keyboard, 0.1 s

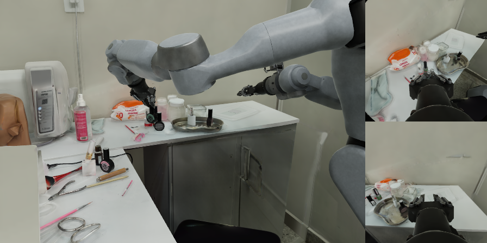R 244 309 1258, -40 37 84, 90 0 43, 34. L -115 334 1155, 22 72 65, 95 0 -32, 17. Camera 438, 0 32 95, 100 0 0

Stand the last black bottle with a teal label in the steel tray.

L> f1 x14
